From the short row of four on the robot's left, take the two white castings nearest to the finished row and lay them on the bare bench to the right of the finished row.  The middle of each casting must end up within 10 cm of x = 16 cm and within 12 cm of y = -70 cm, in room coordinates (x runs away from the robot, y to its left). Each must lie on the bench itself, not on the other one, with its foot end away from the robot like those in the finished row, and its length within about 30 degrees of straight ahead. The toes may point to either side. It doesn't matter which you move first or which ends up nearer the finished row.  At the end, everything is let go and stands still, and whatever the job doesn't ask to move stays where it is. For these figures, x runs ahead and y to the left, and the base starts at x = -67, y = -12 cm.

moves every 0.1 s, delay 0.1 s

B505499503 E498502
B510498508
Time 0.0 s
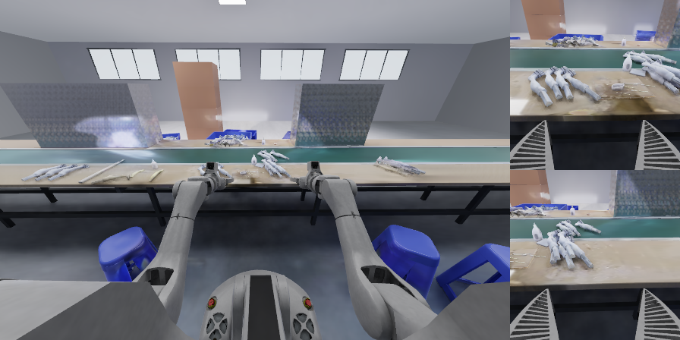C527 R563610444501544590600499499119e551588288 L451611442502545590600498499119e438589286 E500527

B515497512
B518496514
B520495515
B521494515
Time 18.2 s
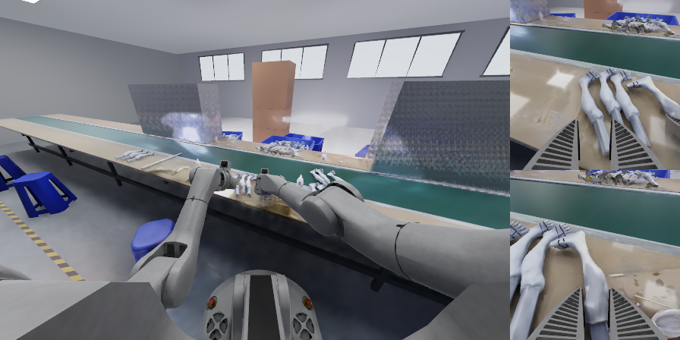C528 R511644454504562579600500494034e530562310 L466625442507558581600500491043e441588295 E500527

hold
hold
hold
R500497499
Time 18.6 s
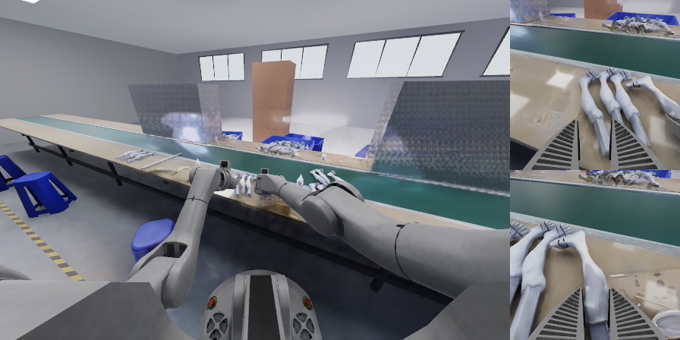C528 R511644454504562578600501495034e531563309 L466625442507558581600500491043e441588295 E500527

R502493498
R510492497
R514493495
R515490494501502498490
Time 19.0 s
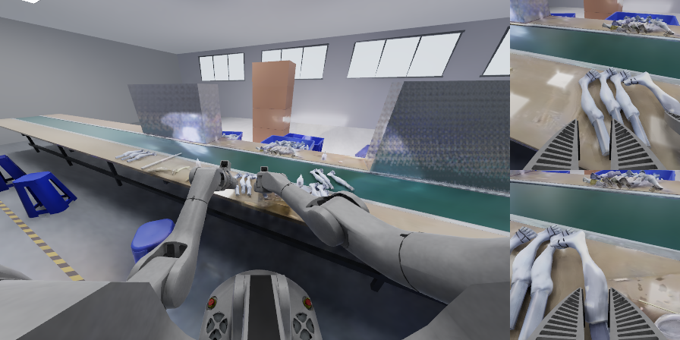C528 R510640453502561579600502497034e534568308 L466625442507558581600500491043e441588295 E500527

R515488494501502498490
R518485495502502499490
R520480496503502499490
R528481492503502499490
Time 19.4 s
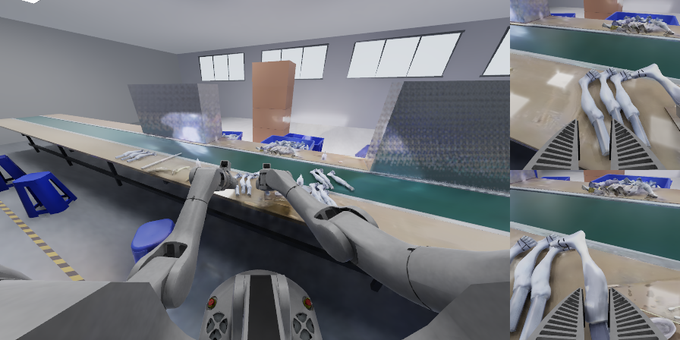C528 R513633452502559581600501497034e539575304 L466625442507558581600500491043e441588295 E500527

R533482490503501499490
R538485488503500498490
R540487487503500498490
R538489487503500499490
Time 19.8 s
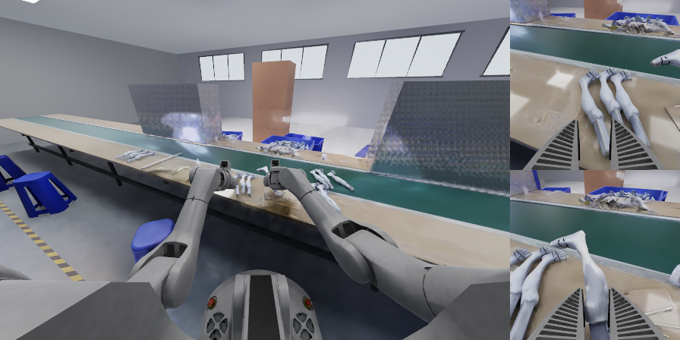C528 R524625449501555584600501498034e548584299 L466625442507558581600500491043e441588295 E500527

R537492487502499499490 L515501497500501500527
R536495486502498499490 L529501494499502500527
R535497487 L535502492499503500514
R534499486501498500490 L535502492499503500500
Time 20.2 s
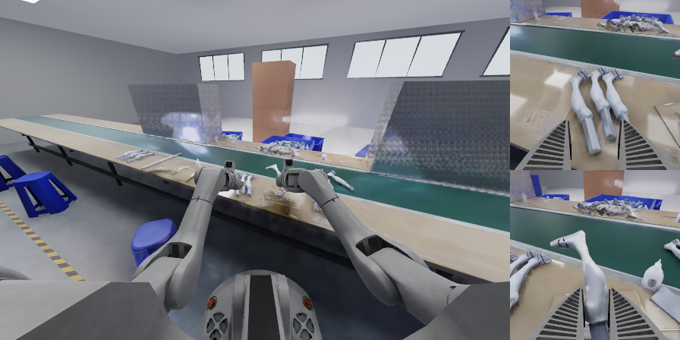C528 R538620444500552586600500500034e560590294 L473625440509558581599500489068e444588295 E500527

R534498486e533508485 L535503491
R536499486501498499490 L534504491499502500500
R530499490 L536506491498503500500e509499501
R522501492 L535506491498503500500e508498502
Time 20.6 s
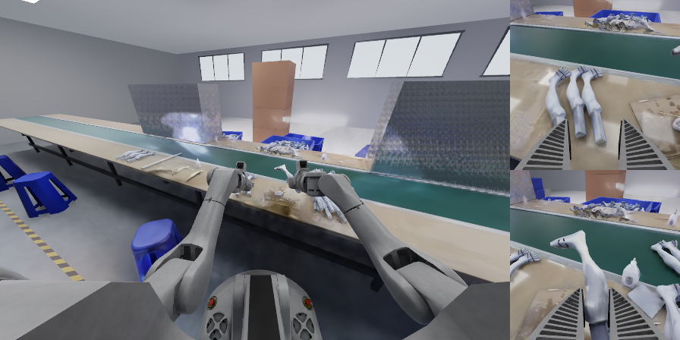C528 R553619439498550587600500502034e572593288 L490626437512560579599500485068e451588295 E500527

R516501492500499500490 L533505493499503500500
R514501493 L534505493499503500500
R513501495500499500490 L535505493
R510501496 L532503495500502499500
